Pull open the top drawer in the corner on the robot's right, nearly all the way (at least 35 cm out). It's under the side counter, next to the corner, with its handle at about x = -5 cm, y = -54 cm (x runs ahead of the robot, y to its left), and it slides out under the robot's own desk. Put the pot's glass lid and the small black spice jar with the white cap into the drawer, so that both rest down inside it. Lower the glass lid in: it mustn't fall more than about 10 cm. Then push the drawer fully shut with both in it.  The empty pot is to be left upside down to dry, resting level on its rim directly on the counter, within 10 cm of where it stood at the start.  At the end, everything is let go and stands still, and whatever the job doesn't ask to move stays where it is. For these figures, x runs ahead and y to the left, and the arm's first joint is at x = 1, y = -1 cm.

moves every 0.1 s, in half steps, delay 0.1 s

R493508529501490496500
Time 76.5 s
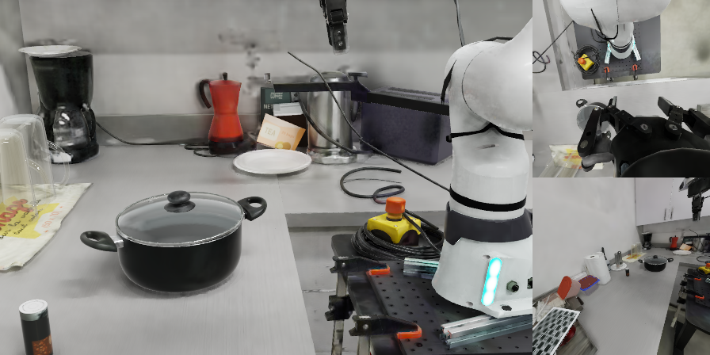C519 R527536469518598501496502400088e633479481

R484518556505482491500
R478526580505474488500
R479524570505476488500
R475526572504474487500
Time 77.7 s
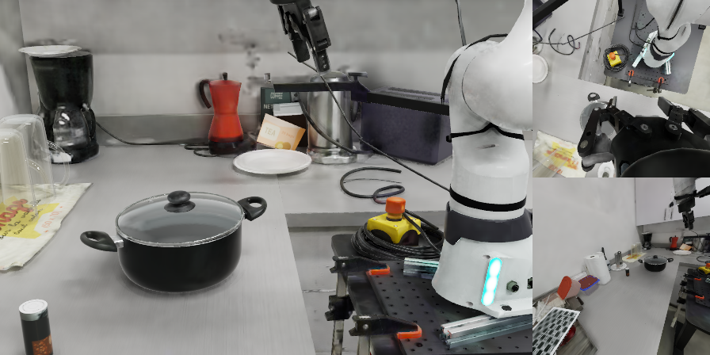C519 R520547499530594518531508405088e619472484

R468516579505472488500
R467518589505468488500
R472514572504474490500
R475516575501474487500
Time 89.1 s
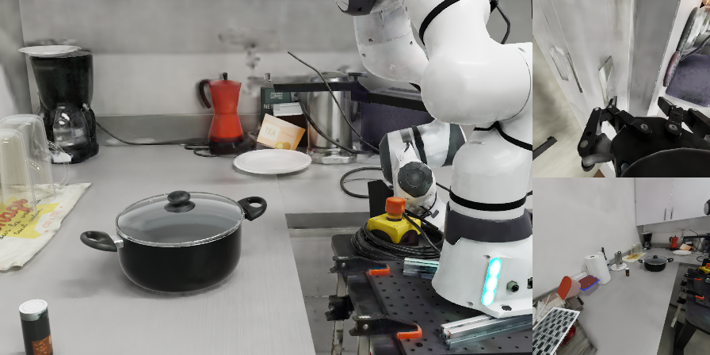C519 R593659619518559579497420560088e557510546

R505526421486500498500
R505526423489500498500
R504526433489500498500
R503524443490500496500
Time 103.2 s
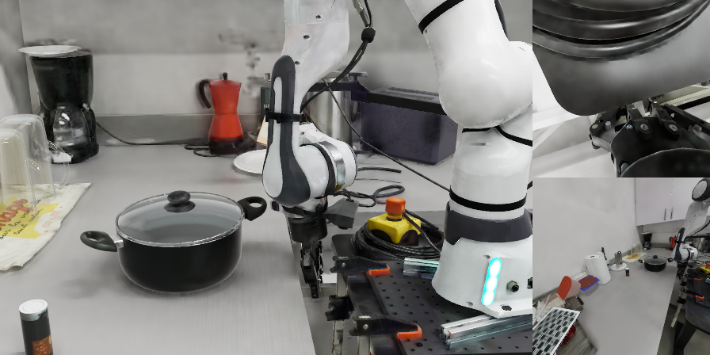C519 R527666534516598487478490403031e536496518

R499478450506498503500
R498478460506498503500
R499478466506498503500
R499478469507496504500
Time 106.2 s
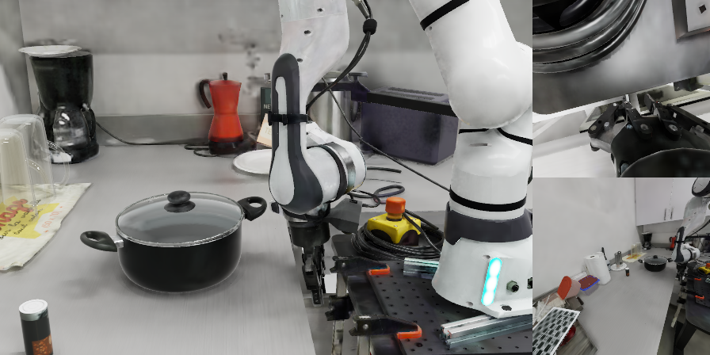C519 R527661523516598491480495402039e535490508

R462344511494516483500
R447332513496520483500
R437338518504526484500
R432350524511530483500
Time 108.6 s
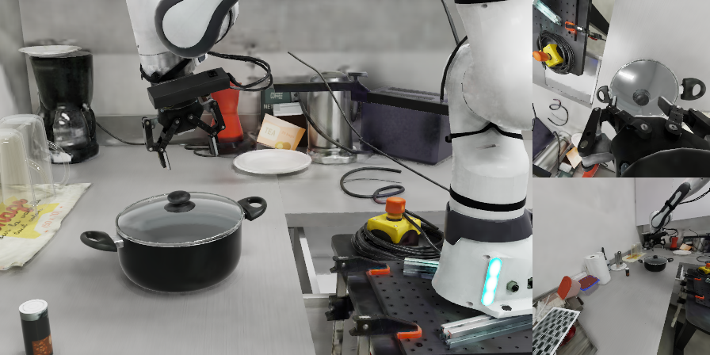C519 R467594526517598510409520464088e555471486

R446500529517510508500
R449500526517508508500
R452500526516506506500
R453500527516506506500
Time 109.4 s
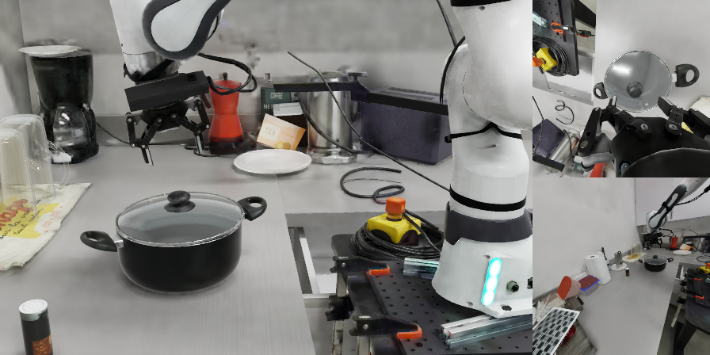C519 R459592526515597517405519475088e552473484

R471504525510498504500
R474504525509498502500
R475504524509498502500
R475504524509498502500
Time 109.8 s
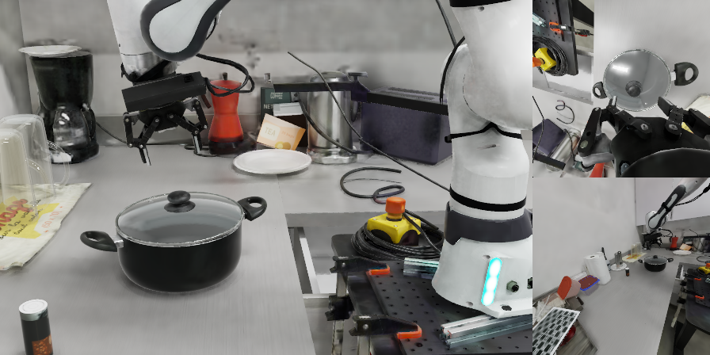C519 R458592527515597518405519476088e551473484

R480504522507498504500
R485504516
R493502510
R499500504
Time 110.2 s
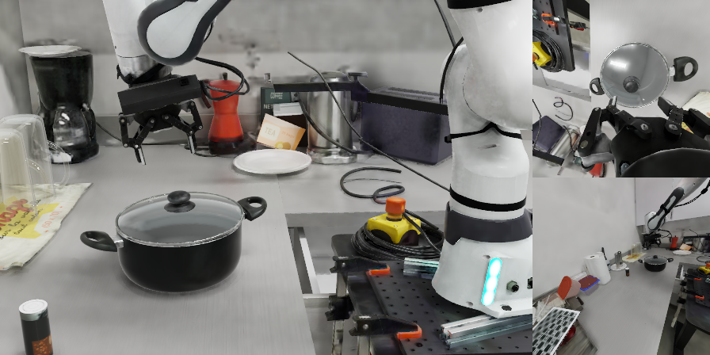C519 R456593529513597521405518475088e549474484

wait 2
R503498497
R503498497
R503498497
R503498497
R503498497
R503498497
R503498497
R509524502
R516552509
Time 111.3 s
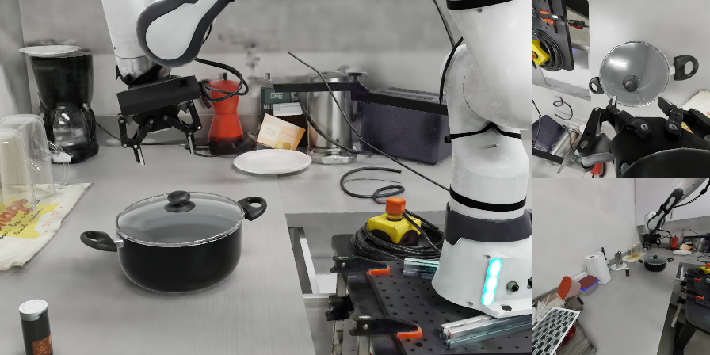C519 R455593530513597522405518475088e548474484

R520574513
R522588518
R518584519
R513578518
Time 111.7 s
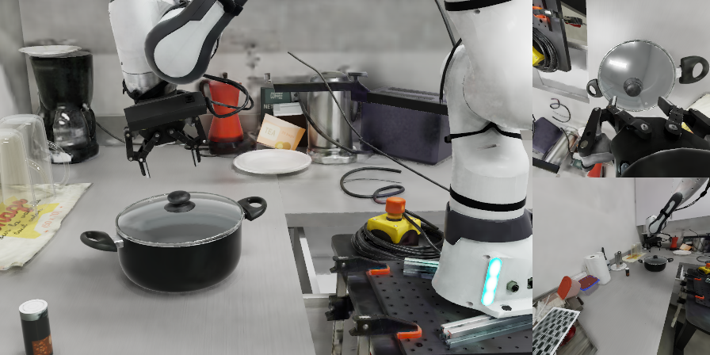C519 R457601531512597522405518475088e546475484

R511570518
R509566517
R506548511
R505532507
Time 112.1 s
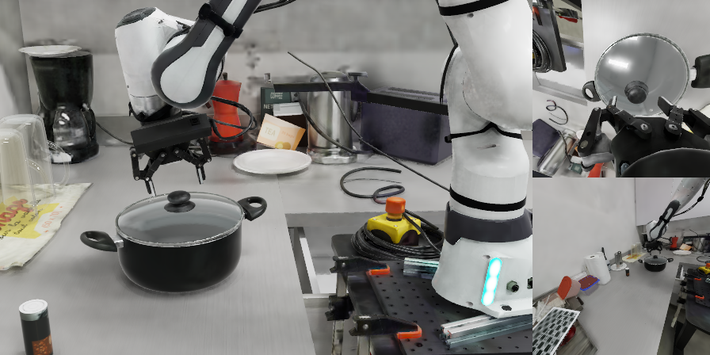C519 R459610533512596523405518475088e542478484

R501520501
R501512499
R501510499494502500460
R501510499496502499460
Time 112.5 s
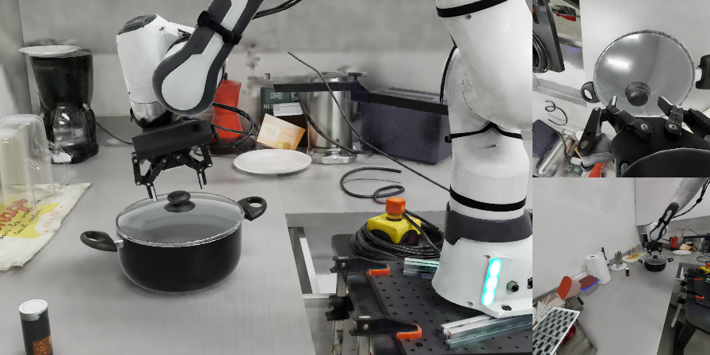C519 R459612534513596523405518475086e540479484

R501510499496500499460
R500508497499498499460
R499504499499498499460
R497500497500498500460
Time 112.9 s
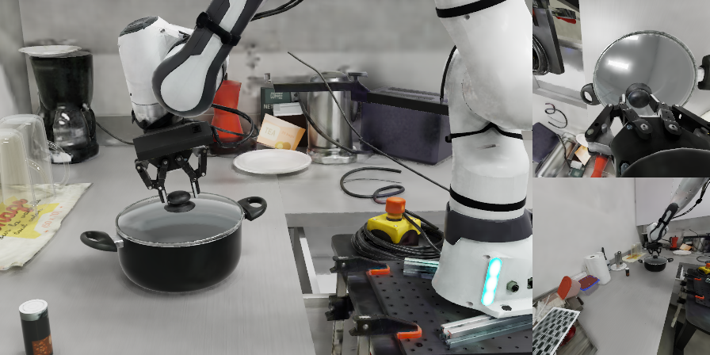C519 R459613534513597522405518476049e540479484

R501500501499500499460
R501500501499500499460
R501500501500500497460
hold
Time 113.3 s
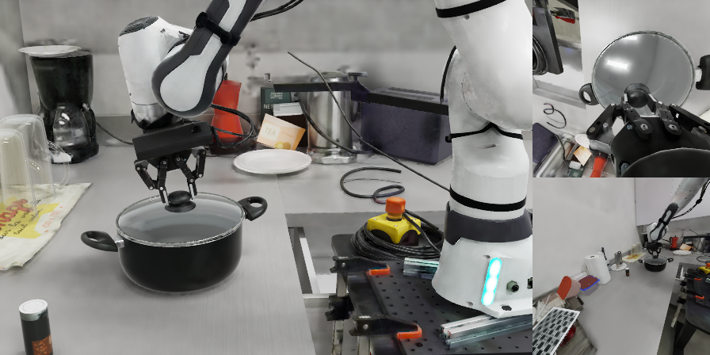C519 R459614534512597521405518476045e540479484

hold
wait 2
R501478501
R501456501
R503434506
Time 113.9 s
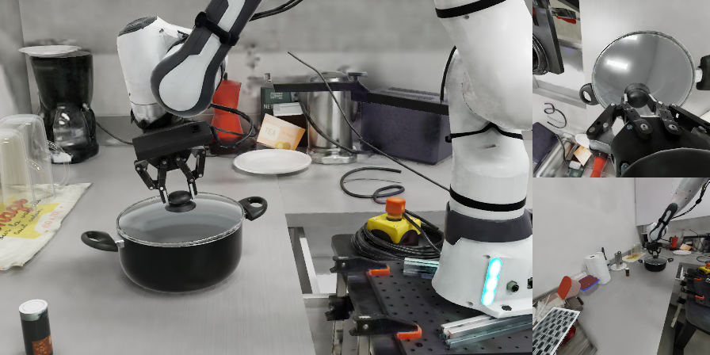C519 R459613534514597521405519475045e540479485

R502414510
R514398540506506505490
R533388571510510507490
R539400579510510507490
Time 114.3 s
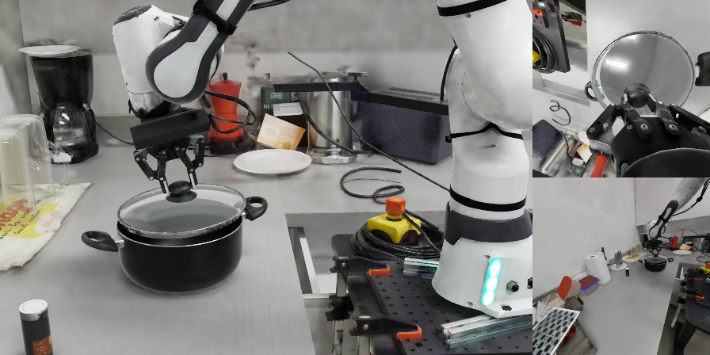C519 R460607536516596521405521477045e542478485

R538416568510510507490
R530436547507508507490
R525450529507506507490
R521458519506504505490
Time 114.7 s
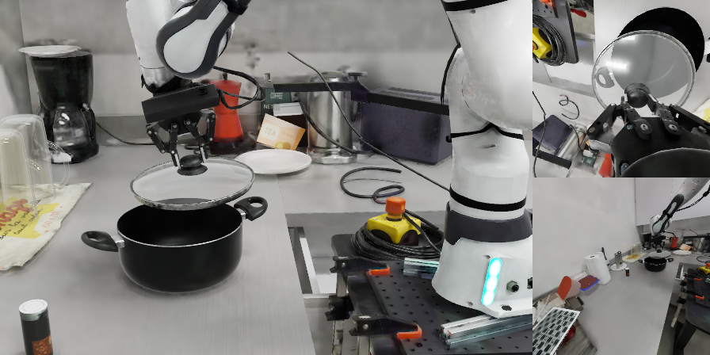C519 R464599547516596524404521482045e547475487

R519462515506504505490
R518462513506504505490
R519460515506504505490
R519458515506504505490
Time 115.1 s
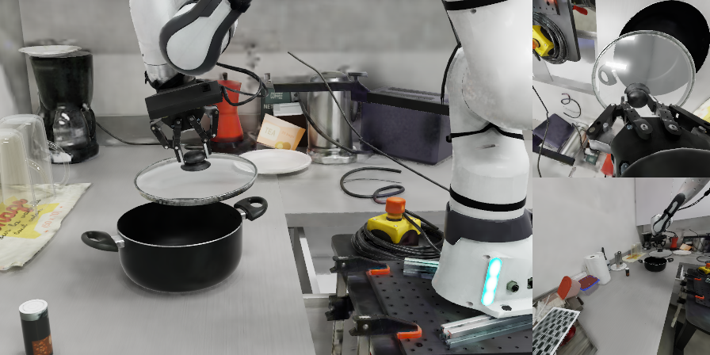C519 R466598549516596525404521482045e548475488

R518460513506506505490
R516462509506504505490
R512464505506504505490
R510466504505504507490
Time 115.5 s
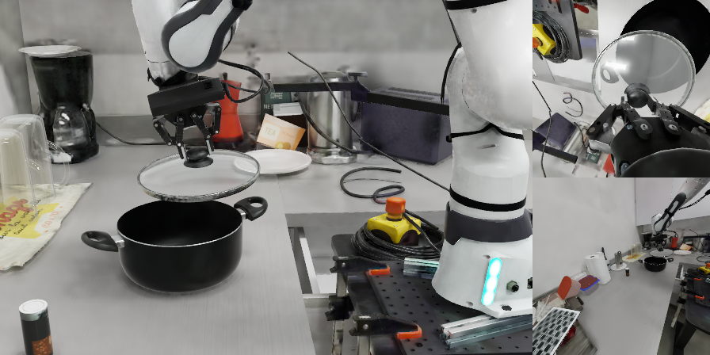C519 R467596551517595525404521483045e549474488

R510468501505504507490
R510468501505502507490
R508470500503502506490
R507478495
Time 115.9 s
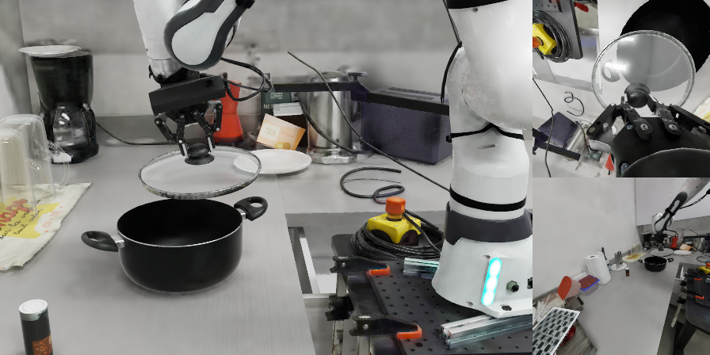C519 R467594552516595526403521485045e551474488

R503488494
R500496494
R497502497
R494506500
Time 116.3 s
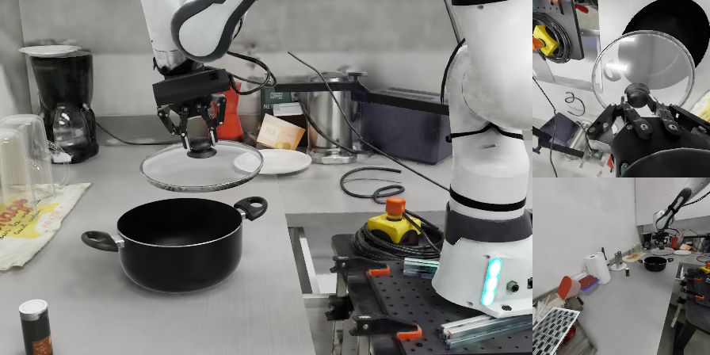C519 R469592551514595526403519485045e554472488

R494506503
R495504506
R495504506
R495504506
R495504506
R493502505
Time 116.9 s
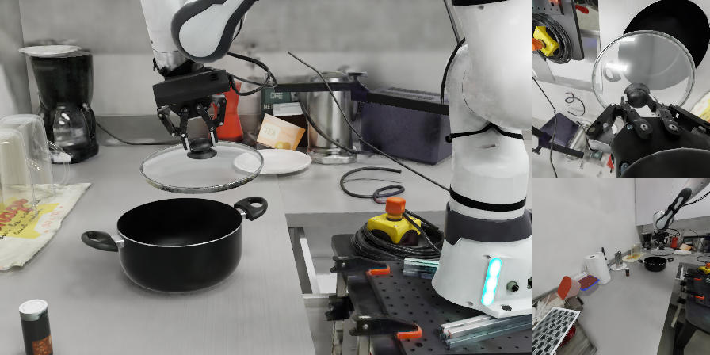C519 R469592550515595526403519485045e554472488

R493502505
R493500505
R493498505
R494498503
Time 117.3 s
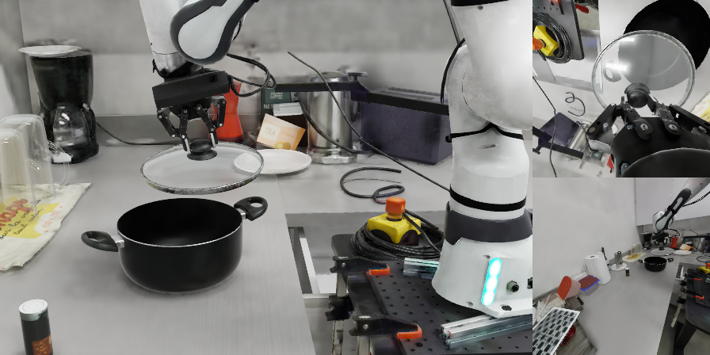C519 R468592551515595527403520485045e553472488

R496498502
hold
hold
hold
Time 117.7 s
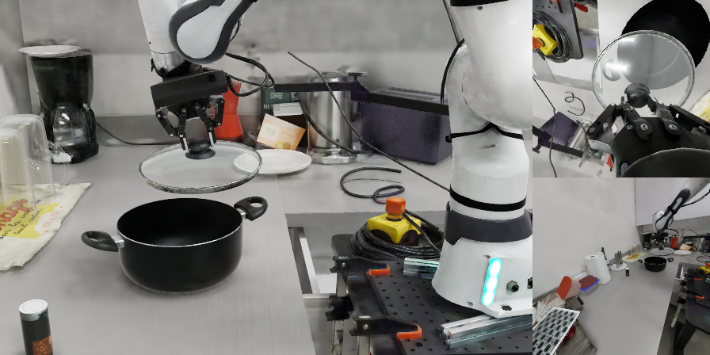C519 R468592551515595527403519485045e553472488

hold
R522500520503502503490
R544498541507504504490
R565498560510506504490
R563498547507504504490
R568496541505504507490
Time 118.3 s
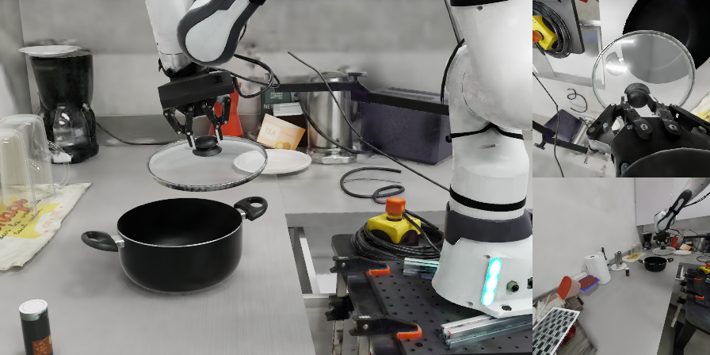C519 R472592559515594531403520488045e554472489

R571492538506504508490
R578490542507504510490
R566490528505504510490
R568490530505504510490
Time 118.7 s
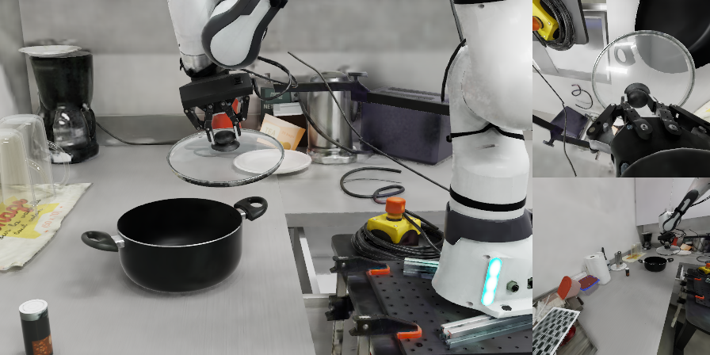C519 R480592568515592536402519492045e558471491

R571492533505504510490
R575492539507504510490
R563494529503502508490
R566502526506502508490
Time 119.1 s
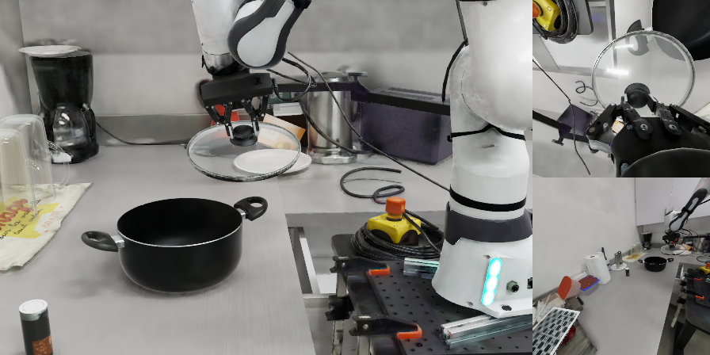C519 R490591576514591540402517496045e563469493

R570508524507504510490
R578514528510504509490
R564512516506502508490
R567522507506502511490
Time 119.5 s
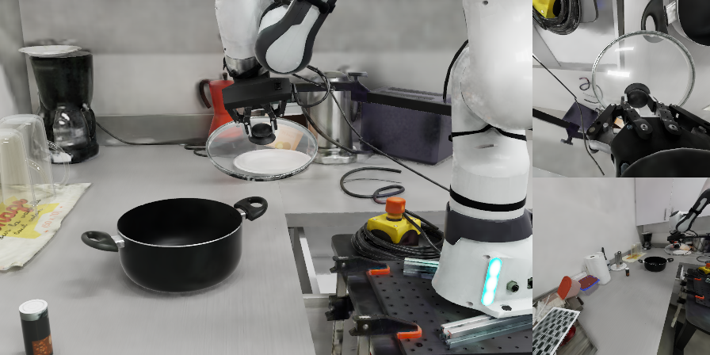C519 R500593584514588545401516499045e567469495

R567530502507502510490
R576540500509504511490
R562534495506502508490
R562542489507502510490
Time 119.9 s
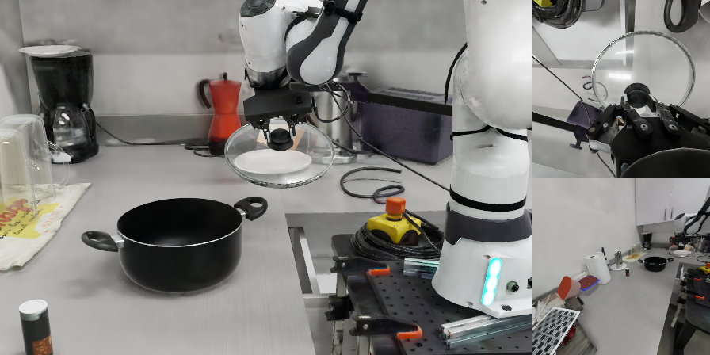C519 R510597588513586550401514502045e569469496

R560548485507502510490
R567558483510504509490
R554552482506504508490
R556556484507504507490
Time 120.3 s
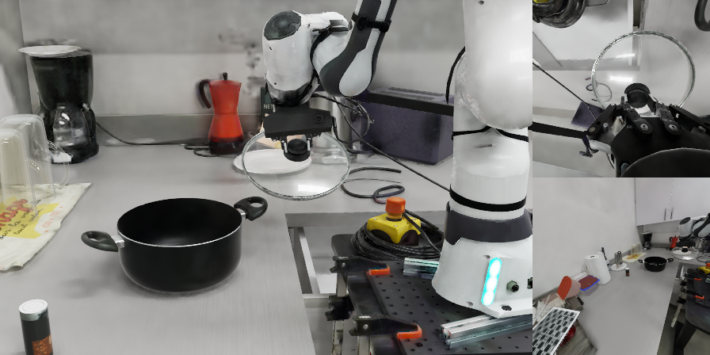C519 R519604588511582556401510504045e569469498

R556560486507502507490
R565568489510504507490
R555558488506504505490
R559560483504506504490
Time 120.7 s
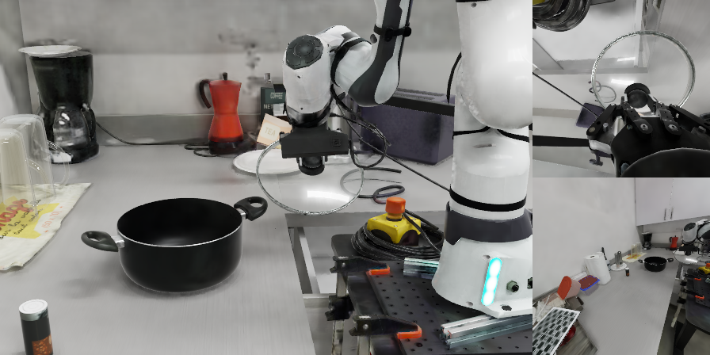C519 R527611588510579561400507506045e565470500

R559564481504506504490
R564568478504508504490
R568574468503512503490
R569576460501514501490
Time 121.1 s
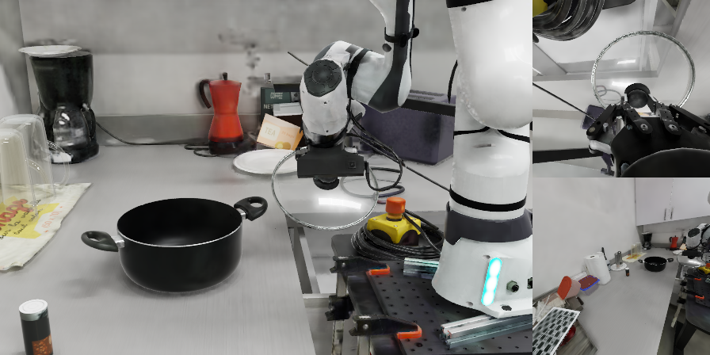C519 R536620587510576564401505509045e558473502

R552560464500512500490
R554560460497514500490e505514542
R555560458494516500490e532510560
R551548463494514500490
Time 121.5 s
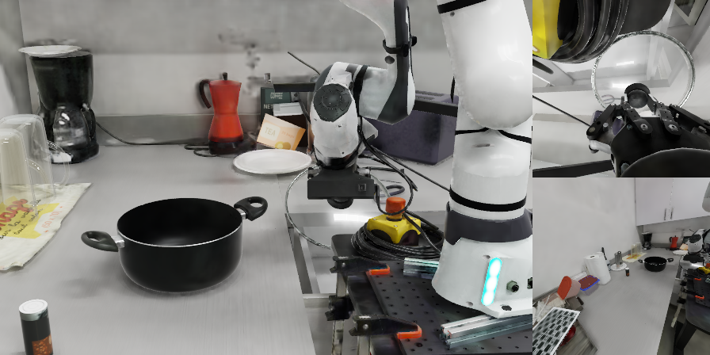C519 R543630583514576563401506516045e552477506

R550544464479514499490
R541542467465514500490
R527544468453512500490e525514547
R517546472448512501490e515522552
